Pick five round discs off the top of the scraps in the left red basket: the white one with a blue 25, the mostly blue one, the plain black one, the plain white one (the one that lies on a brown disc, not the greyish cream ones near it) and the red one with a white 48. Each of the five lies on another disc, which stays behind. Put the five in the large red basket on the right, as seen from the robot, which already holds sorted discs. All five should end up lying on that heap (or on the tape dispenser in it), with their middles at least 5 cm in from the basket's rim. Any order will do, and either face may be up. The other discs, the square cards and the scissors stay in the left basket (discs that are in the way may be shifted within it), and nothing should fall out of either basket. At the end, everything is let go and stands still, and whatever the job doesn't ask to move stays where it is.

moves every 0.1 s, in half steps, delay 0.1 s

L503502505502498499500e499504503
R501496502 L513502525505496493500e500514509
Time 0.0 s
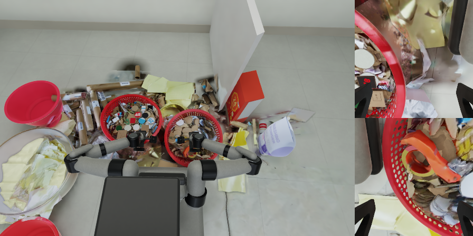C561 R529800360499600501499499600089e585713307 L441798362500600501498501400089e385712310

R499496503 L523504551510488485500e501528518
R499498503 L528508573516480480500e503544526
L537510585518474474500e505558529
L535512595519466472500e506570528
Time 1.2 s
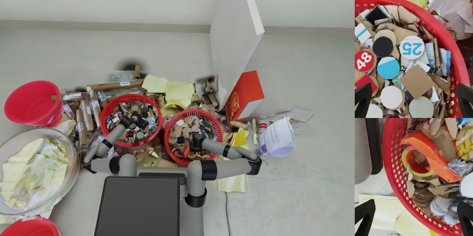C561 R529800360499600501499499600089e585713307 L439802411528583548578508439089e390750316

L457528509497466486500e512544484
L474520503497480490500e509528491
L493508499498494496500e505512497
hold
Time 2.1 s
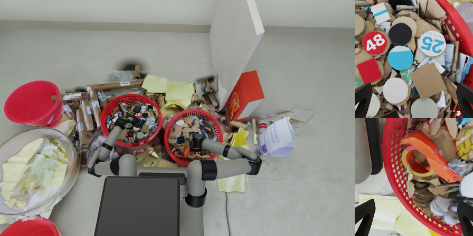C561 R529800360499600501499499600089e585713307 L431807413525582551590499457089e392758314

hold
L516512509500488500500
L535524518500478500500
L555538522498470496500
L563548520498468496500e612594519
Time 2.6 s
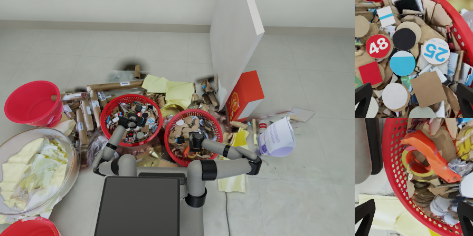C561 R529800360499600501499499600089e585713307 L434808417518581555594502467089e399764316

L547532511498482496500e585572506
L543532513499480494478
L533540523499468498478
L540532515500478496490e608548503
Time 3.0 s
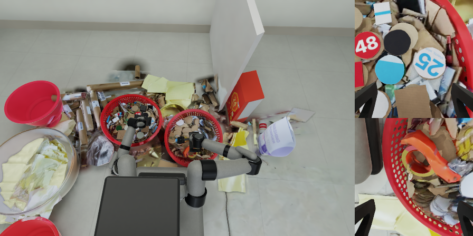C561 R529800360499600501499499600089e585713307 L441815421507581558599502485072e416778318

L546540505496494493500
L521540514499496498500
L519538519500494500500
L525524516e544508506
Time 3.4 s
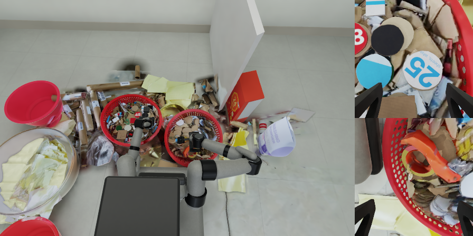C561 R529800360499600501499499600089e585713307 L446824422504583556600500493067e430783319

L513514516e540508503
L512516509
L508522502
L502522504
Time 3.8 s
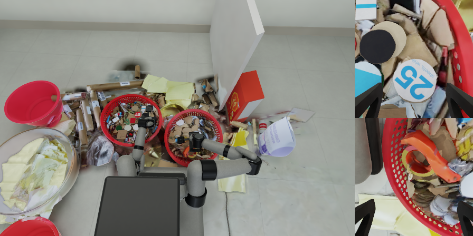C561 R529800360499600501499499600089e585713307 L449827425503582557600500494067e436784320

L506514506e524506498
L506512506e529506498
L511512503
L508512502
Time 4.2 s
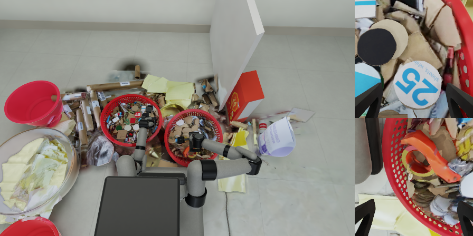C561 R529800360499600501499499600089e585713307 L449830427503582557600501494067e439784320

L502512504
L502504504e512502498
Le514504497
L507500501
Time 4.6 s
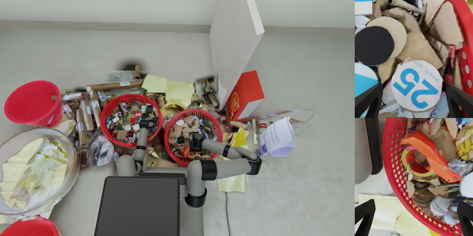C561 R529800360499600501499499600089e585713307 L448832427503582557600501494067e440784320

L506500499
hold
hold
hold
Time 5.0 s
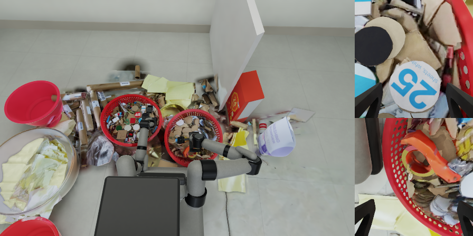C561 R529800360499600501499499600089e585713307 L449832427503582557600500494067e441785320

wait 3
L501504502
L500510504
L500512504
L500512504
L500504504e514500501
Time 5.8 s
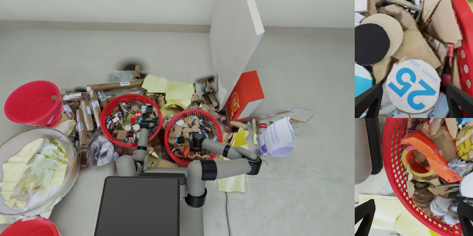C561 R529800360499600501499499600089e585713307 L449834427504583556600500494067e441785320

L500500504e513500500
hold
hold
hold
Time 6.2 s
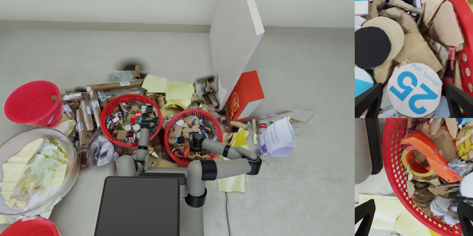C561 R529800360499600501499499600089e585713307 L449833428503582557600500494067e443785320

hold
L500502500500498500476
L500500500500498500476
L497500499500500500487
L496502500
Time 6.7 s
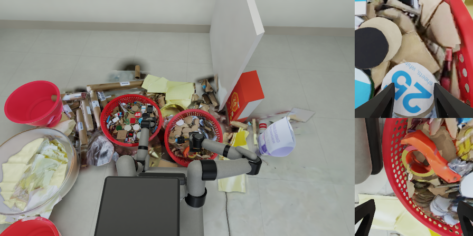C561 R529800360499600501499499600089e585713307 L450833428504582557600499494041e443785320

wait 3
L496492497
L497484495
L495484496500500500526
L499490498500500500526
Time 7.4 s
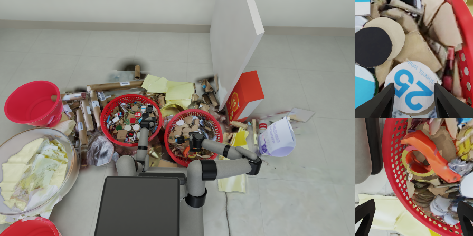C561 R529800360499600501499499600089e585713307 L449832427503582557600500494047e443785320

L499502498500500500514
L499506503
L499506503
hold
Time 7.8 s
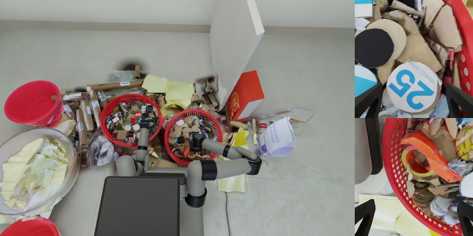C561 R529800360499600501499499600089e585713307 L448832427503582557600500494067e443785320

hold
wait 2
L501504502
L499510503
L500512504
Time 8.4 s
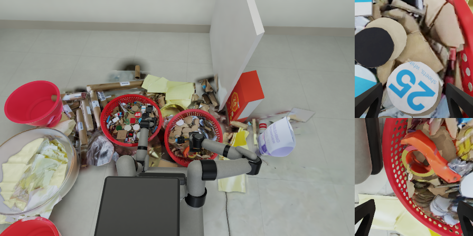C561 R529800360499600501499499600089e585713307 L448833427503582557600500495067e443785320

L500508504
L503498505
L502494504
L502496504
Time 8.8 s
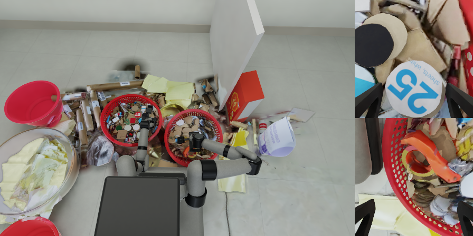C561 R529800360499600501499499600089e585713307 L448835427503582557600500495067e443785320

L502496504
L502496504
hold
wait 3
L500500500500500500476
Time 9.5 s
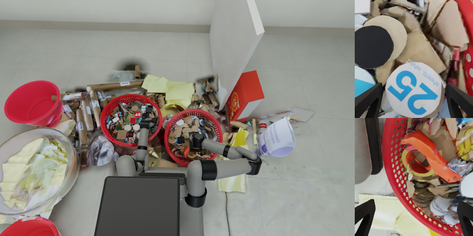C561 R529800360499600501499499600089e585713307 L448834428504582557600500494067e443785321

L500500500500500500476
L500500500500500500487
L500500500500500500487
L500500500500500500487
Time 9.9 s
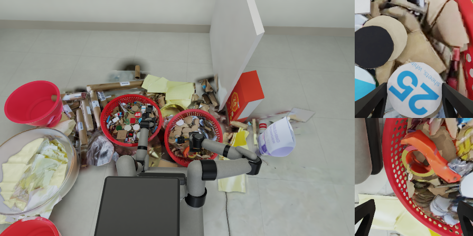C561 R529800360499600501499499600089e585712306 L448834428503582557600500494057e443785321

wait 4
R520486498 L505476497
R539474497 L508452493
R568456495 L531428481500508500490
R581444495 L555422468500516500490
R579448494e492426427 L561436462500522500490
